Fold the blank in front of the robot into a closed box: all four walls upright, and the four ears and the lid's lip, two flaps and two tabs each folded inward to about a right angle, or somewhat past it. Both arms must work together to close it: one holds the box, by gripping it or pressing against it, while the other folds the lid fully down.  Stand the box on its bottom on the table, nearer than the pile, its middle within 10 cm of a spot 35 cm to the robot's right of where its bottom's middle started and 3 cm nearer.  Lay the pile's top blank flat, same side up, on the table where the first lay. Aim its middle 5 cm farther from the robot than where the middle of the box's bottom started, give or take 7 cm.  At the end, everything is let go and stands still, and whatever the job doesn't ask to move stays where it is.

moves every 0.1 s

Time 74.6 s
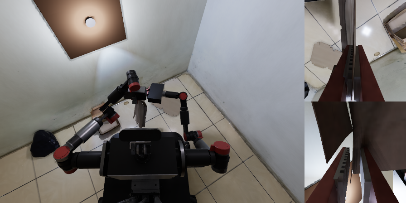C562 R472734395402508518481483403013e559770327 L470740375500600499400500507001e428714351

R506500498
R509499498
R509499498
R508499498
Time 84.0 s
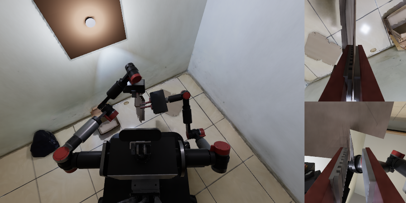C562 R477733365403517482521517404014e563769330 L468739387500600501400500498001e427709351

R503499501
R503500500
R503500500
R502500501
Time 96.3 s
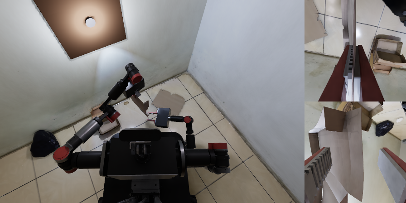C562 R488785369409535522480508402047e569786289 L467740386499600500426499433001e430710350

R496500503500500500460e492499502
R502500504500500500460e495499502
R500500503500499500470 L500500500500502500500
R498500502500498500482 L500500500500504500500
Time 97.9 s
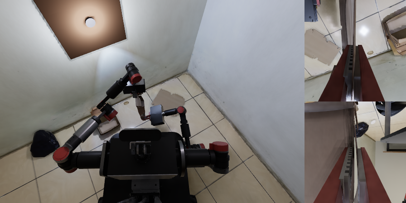C562 R476785364408539492510501400005e564781307 L468740386499600499400499491001e426708352

R492499498499495500500 L500500500500511500500
R498499499499498500510 L500500500500504500500
R501499500500500500510 Le504504498
R505498501 Le505504497
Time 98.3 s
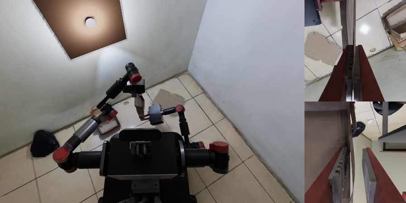C562 R475784364409539489512501401015e563780310 L468739387499600500400499498001e426708352

R508497501
R508497501
R507497501
R506498500
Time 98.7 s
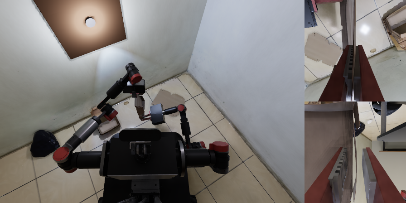C562 R478783364409539489513501401015e565780310 L468739387499600500400499498001e427708352

R506498500
R505498500
R504498501
R504498501
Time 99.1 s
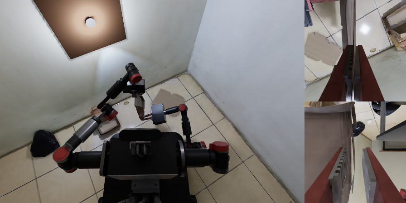C562 R480782364409539489513501401015e566781310 L468739387499600500400499498001e427708352

R504498500
R504499500
R503499500
R503499500 Le504503498
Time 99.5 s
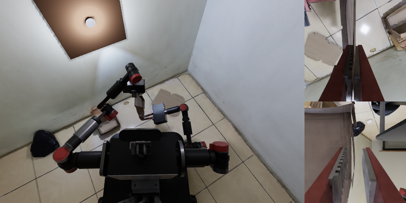C562 R481781364409539489513501401015e566781311 L468739387499600500400499498001e427708352

R503499500 Le504503498
R502499500
R502499500
R503499501
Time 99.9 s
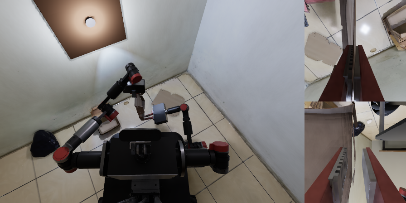C562 R482781365409539489513501401015e567781311 L468739387499600500400499498001e428708351

R503499501
R503499500
R503499500
R502499500
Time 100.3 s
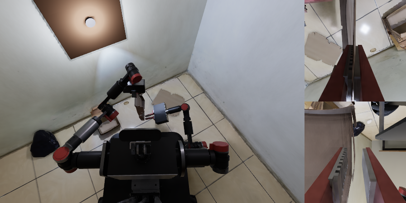C562 R484781365409539489512501401015e567781311 L468739387499600500400499498001e428708351

R502499500
hold
hold
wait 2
R499506500500500500505
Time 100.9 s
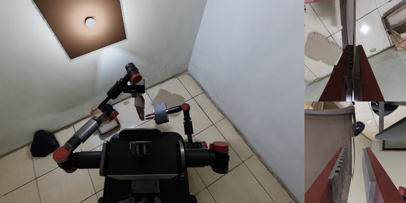C562 R484781365409539489513501401016e568781311 L468739387499600500400499498001e428709351

R498511501500500500505
R497513501
R497514500
R497514500
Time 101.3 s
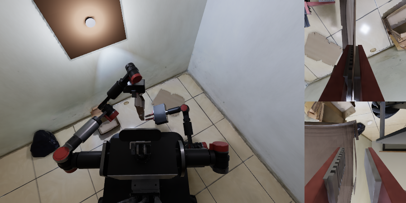C562 R483786365408539489512501401019e568781310 L468739387499600500400499498001e428709351

R498510500
R494506500
R489504501
R488504501
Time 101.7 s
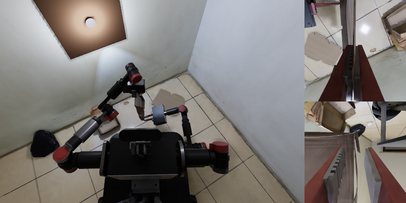C562 R480789365409539489512501401019e567781309 L468739387499600500400499498001e428709351

R491503501
R497502503
R500501506
R500500506
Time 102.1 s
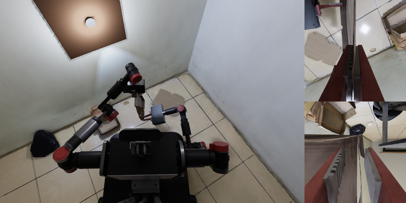C562 R478790367409539489513500401019e565781310 L468739387499600500400499498001e428709351

R500500506
R501500501
R502499495
R502499494
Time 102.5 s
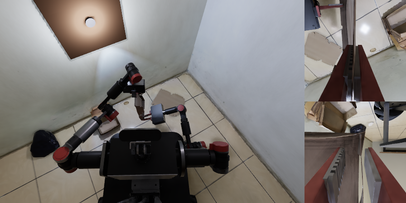C562 R478789367409539489512501401019e566781311 L468739387499600501400499498001e428709351

R503499497
R505499499
R505499500
R504499500
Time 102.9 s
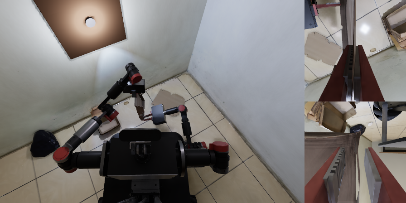C562 R480789366409539489513501401019e566781310 L468739387499600501400499498001e428709351

R504499500
R504499500
R503499500
R502500500
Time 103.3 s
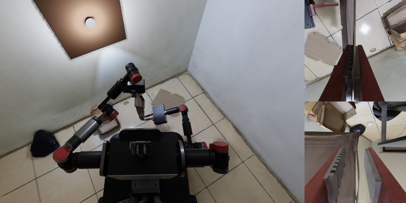C562 R482788366409539489513501401019e567781310 L468739387499600501400499498001e428709351

R503500499
R503499499
R502499500
R503499500
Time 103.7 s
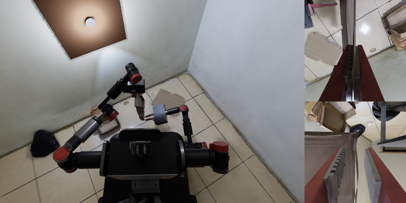C562 R483788366409539489513501401019e568781310 L468739387499600501400499498001e428709351

R503499500
R502500500
R503499500
R503499500
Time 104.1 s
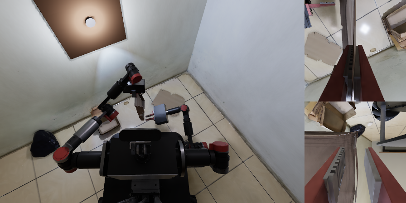C562 R484788366409539489513501401019e568781310 L468739387499600501400499498001e428709351

R502500500
hold
hold
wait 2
R505497501500502502480 L500500500500494500500
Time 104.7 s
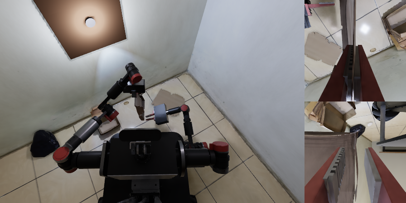C562 R485787366408538489512501401015e569781309 L468739387499600500400499496001e428709351

R511494502500505503480 L500500500500488500500
R512494502500506504490 L500500500500486500500
R512494502500505504500 L500500500500486500500
R511495502500504504500 L500500500500489500500
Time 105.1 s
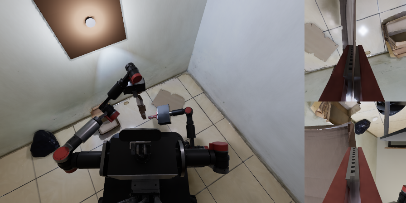C562 R490785367406533496505501400000e571783305 L468739387499600500403499477001e429709350

R511495503500505504500 L500500500500489500500
R511494503500506504500 L500500500500487500500
R512494502500505504500 L500500500500486500500
R512494502500505504500 L500500500500486500500
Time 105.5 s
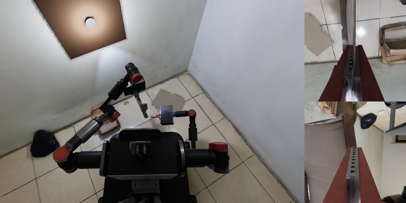C562 R494782368404527503497501400000e572784300 L468739387499600500410500457001e430710350

R510495502500505504500 L500500500500489500500
R510495502500505504500 L500500500500489500500
R512494502501505504500 L500500500500487500500
R513494502501505504500 L500500500500486500500e497499502
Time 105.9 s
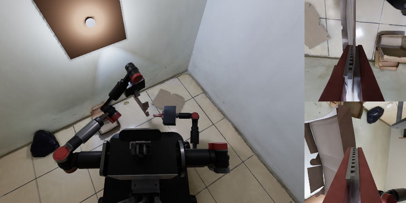C562 R499779370403521511489501401000e573785295 L468739387500600500419499441001e431710349

R512494502500506504500 L500500500500486500500e496499502
R510494502500505504500 L500500500500489500500
R501496498500504503500 L500500500500487500500
R492497494501505502500 L500500500500484500500
